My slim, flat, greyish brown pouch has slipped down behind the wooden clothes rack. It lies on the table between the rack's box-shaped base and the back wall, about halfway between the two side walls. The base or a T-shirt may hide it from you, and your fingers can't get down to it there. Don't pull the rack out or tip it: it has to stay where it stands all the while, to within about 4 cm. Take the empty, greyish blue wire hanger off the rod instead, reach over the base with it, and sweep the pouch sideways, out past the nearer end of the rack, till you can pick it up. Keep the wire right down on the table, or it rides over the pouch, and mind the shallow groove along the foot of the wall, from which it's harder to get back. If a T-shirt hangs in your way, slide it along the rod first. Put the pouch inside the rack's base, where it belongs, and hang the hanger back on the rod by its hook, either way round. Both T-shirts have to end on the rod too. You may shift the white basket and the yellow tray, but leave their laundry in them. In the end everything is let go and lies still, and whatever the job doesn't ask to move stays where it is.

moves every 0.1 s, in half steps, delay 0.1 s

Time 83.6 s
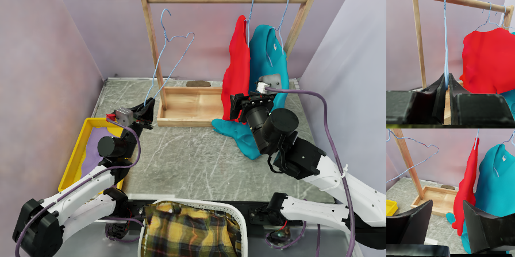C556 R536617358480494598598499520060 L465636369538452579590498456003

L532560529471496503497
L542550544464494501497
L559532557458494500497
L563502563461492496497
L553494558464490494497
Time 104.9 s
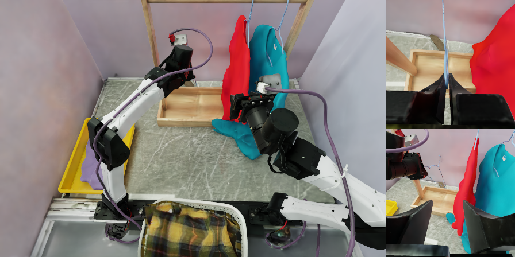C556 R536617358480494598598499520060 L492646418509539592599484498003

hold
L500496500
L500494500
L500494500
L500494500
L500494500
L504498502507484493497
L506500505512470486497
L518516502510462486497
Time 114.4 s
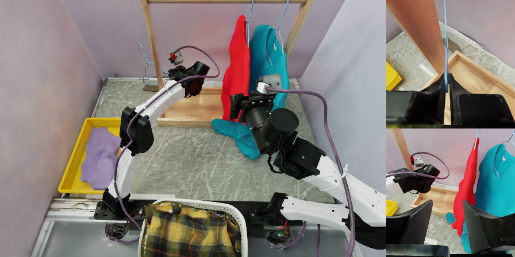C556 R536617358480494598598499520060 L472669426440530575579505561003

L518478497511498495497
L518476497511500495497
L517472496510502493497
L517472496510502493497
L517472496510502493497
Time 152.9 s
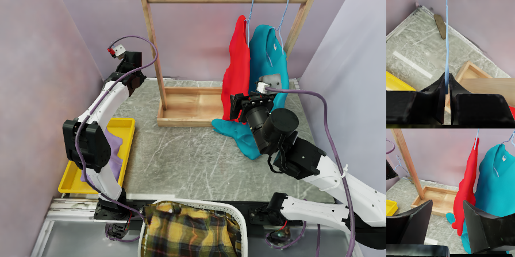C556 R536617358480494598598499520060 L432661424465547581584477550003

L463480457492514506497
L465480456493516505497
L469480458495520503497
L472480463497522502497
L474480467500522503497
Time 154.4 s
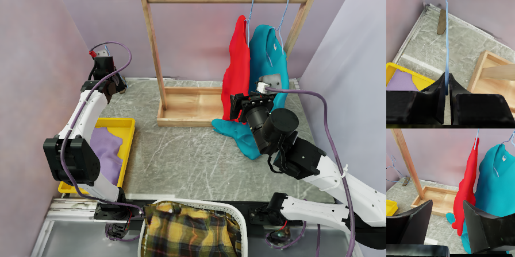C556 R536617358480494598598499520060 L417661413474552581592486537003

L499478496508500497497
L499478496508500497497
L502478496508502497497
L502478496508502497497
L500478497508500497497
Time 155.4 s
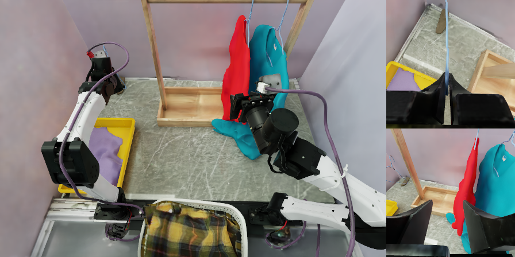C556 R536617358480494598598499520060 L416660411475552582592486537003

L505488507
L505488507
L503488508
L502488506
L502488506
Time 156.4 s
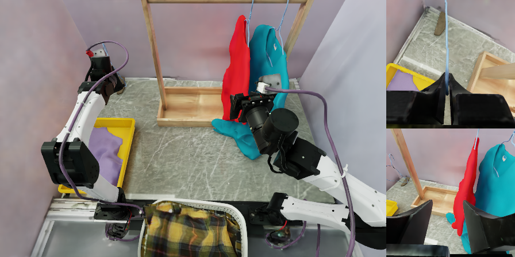C556 R536617358480494598598499520060 L416658412475550583592485536003

hold
hold
L506490488494500499497
L511480478490500500497
L520458459488508501497
L524450444485514503497
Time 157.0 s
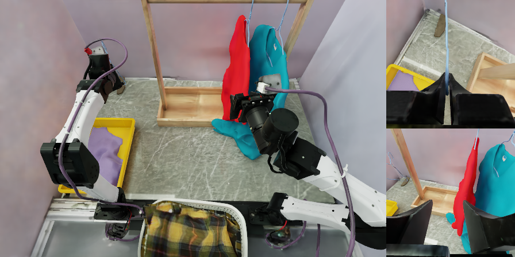C556 R536617358480494598598499520060 L416653411475549584592484536003

L527452413482530505497
L529450392481544508497
L522468387480546509497
L515484395480544509497
L505500409480540509497
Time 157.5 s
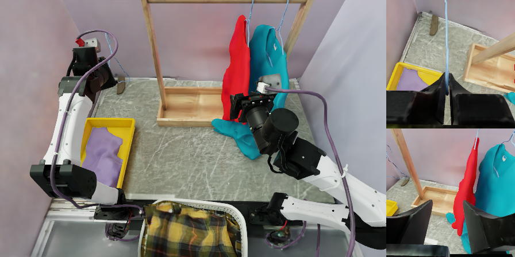C556 R536617358480494598598499520060 L420637396490548587597487519003

L505512416479538508497
L508510414477538506497
L509500408481538504497
L509492401483536504497
L512500419485530503497
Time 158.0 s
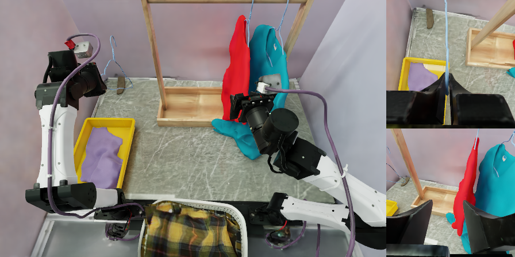C556 R536617358480494598598499520060 L419632381503552585600491502003

L519504419482528503497
L523508418481526501497
L522508409478524500497
L517512427480518499497
L524510422482516498497
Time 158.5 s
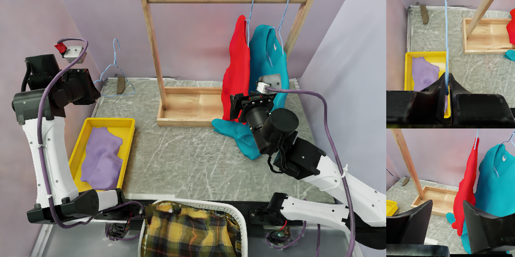C556 R536617358480494598598499520060 L420626367510553584599494492003

L530512421481516497497
L533512411481514497497
L543502411485516496497
L555496415488520496497
L548504440488518496497
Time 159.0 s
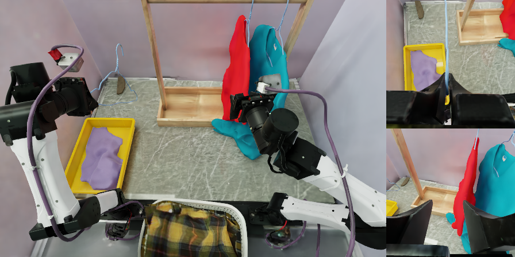C556 R536617358480494598598499520060 L425621352514553584599495486003

L564506465491526497497
L571510490494528495497
L563510500494524495497
L563508517504522492497
L564504533515520490497
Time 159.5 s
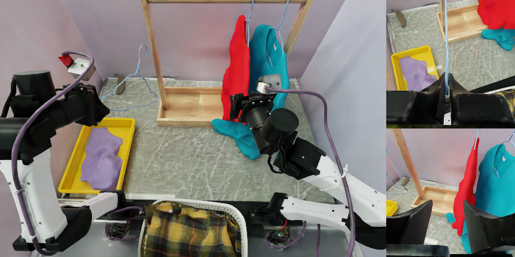C556 R536617358480494598598499520060 L439617345532549581594495466003

L562512540529516485497
L556510539538512481497
L535510539547500477497
L525504539553494475497
L523504540555494474497
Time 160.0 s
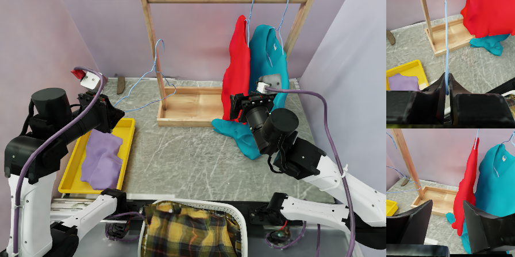C556 R536617358480494598598499520060 L447622345544527586590495456003

L524504542555494474497
L521496544547494477497
L518484543541494479497
L514474541537494479497
L516482540532496483497
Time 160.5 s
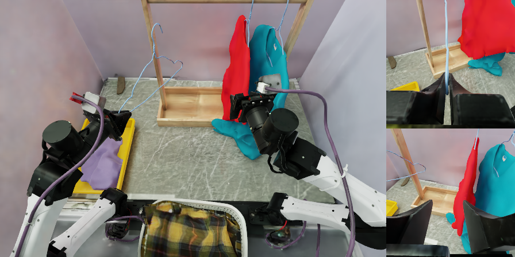C556 R536617358480494598598499520060 L450622349545496589589497455003

L520488540527498483497
L525484543526500485497
L528482547527500486497
L526482548527500486497
L534482566527500486497
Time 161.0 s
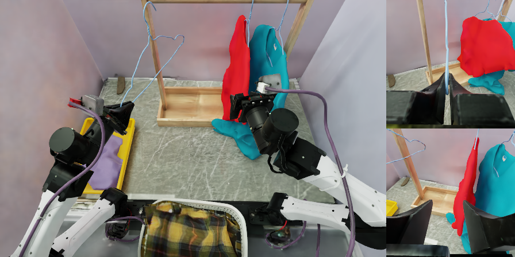C556 R536617358480494598598499520060 L453617353544474586589497454003

L542484585529500485497
L542490581522500490497
L542504585516500491497
L540506582513500494497
L537506574511500495497
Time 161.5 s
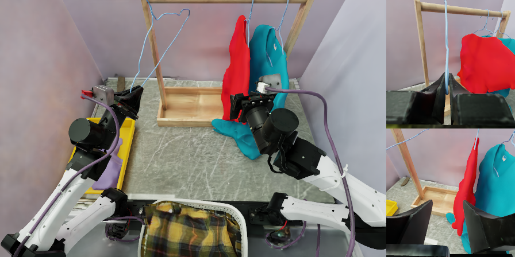C556 R536617358480494598598499520060 L460613366542459581588497453003

L539524577502500499497
L536532570
L531528562494500502497
L524518549
L518510536
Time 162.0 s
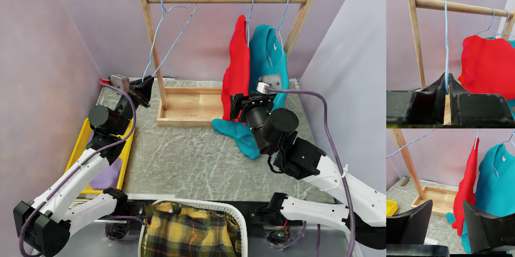C556 R536617358480494598598499520060 L466617378542460582588497453003

L516508530497500502497
L515512529
L518516529495500503497
L516520530492500503497
L518520529494500502497
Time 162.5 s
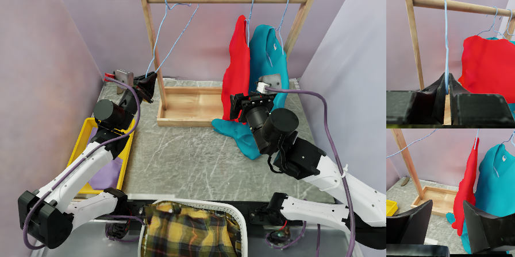C556 R536617358480494598598499520060 L467617382542460582588497453003

L515518529492500503497
L514518527495500503497
L510518522495500503497
L510518518
L509516513
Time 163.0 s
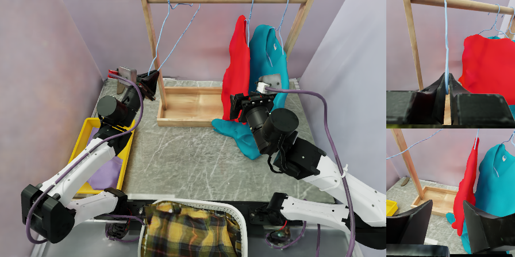C556 R536617358480494598598499520060 L469617384542461582588497453003

L511516512
L509516513
L509518513
L508516511
L506514508
L502508503
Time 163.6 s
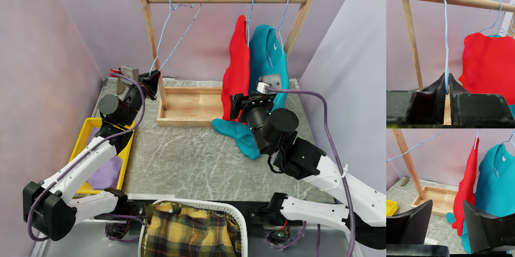C556 R536617358480494598598499520060 L469619386542463583588497453003

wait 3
L503502508502500499497
L506502515504500499497
L508512526
L509518530
L509524528
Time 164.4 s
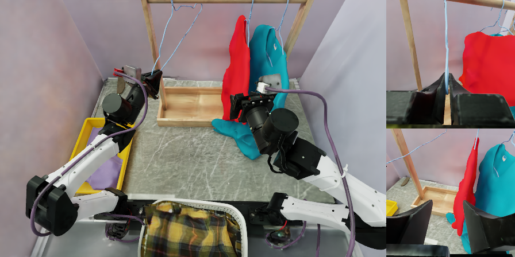C556 R536617358480494598598499520060 L471621389542463583588497453003

L509528523
L507536520
L507546517
L504546512
L504544512
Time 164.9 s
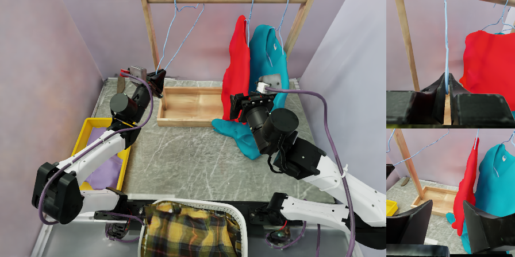C556 R536617358480494598598499520060 L473626394542461582588497453003

L501538509
L503536508
L502538506
L502538506
L501536504495500503497
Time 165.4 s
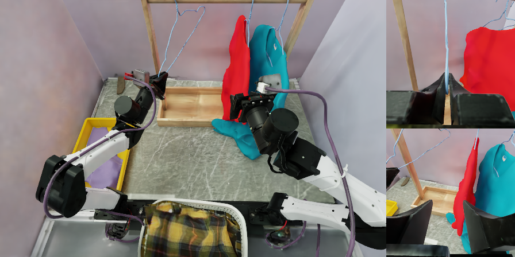C556 R536617358480494598598499520060 L474629395542460582588497453003

L501538504493500505497
L502542506493500505497
L502542506493500505497
L502540506493500505497
L500534503493500505497
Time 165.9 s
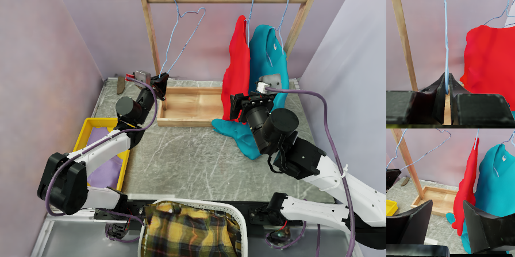C556 R536617358480494598598499520060 L474631396542461582588497453003

L498528501495500503497
L497526500495500503497
L497526500495500503497
L498524501
L498514501
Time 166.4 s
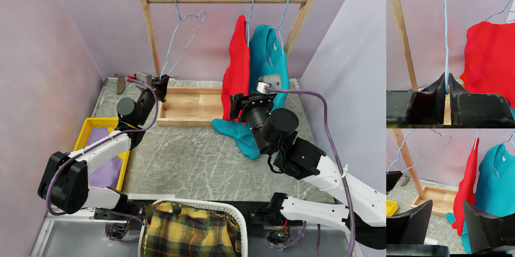C556 R536617358480494598598499520060 L474634396542463583588497453003

L498506501
hold
hold
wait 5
L500500500500500500537
L500500500500500500537
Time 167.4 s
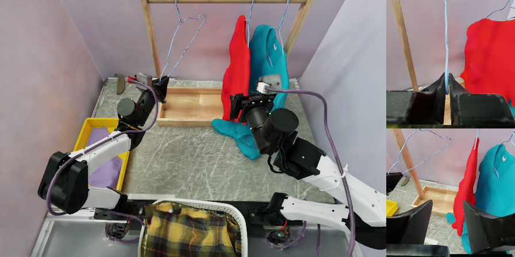C556 R536617358480494598598499520060 L474635396543463583588497453007

L500500500500500500532
hold
hold
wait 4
L491508484
L483514468
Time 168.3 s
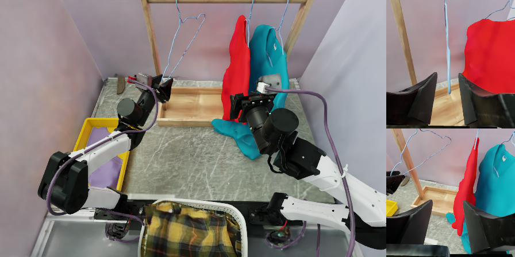C556 R536617358480494598598499520061 L474635396543463583588497453039

L466524451497496502500
L452518438498494501500
L438520446492488503540
L428536460483482507540
L447538483480486507535
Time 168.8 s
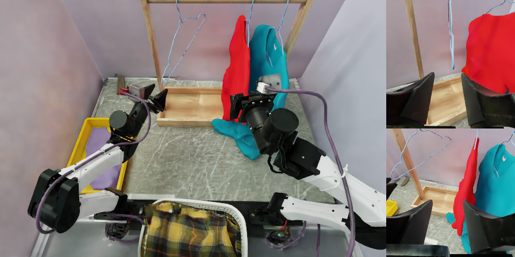C556 R536617358480494598598499520061 L465639386540465585590497457077

L444554497471482511508
L439566506465478512505
L441566507465478512500
L431566506465476512500
L428568509462474512500
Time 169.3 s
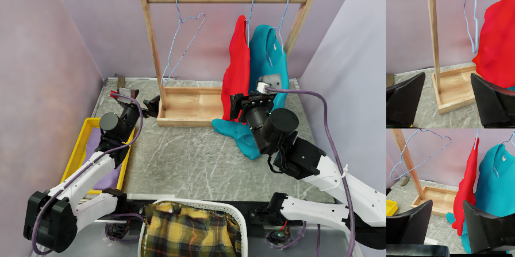C556 R536617358480494598598499520061 L454646386532479592594497467085

L436562510466476511500
L436556520467478508500
L438546531471480508500
L437536536475482506500
L444532546479486505500
